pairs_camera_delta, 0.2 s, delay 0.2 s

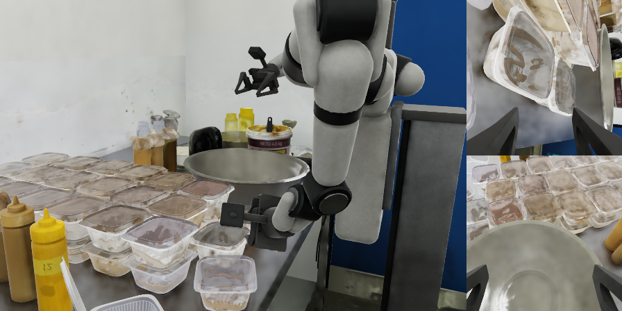R 47 -200 1329, -62 61 -49, -71 -19 68, 89. L 37 145 877, -44 20 88, 11 -96 27, 45. Camera 486, 2 -97 -25

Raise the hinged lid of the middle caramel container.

R: position x=+0 y=+0 z=+0 grip=+1 | L: position x=+39 y=+14 z=+68 rotation rx=+5.1 ry=-4.4 rz=-12.2 grip=-1
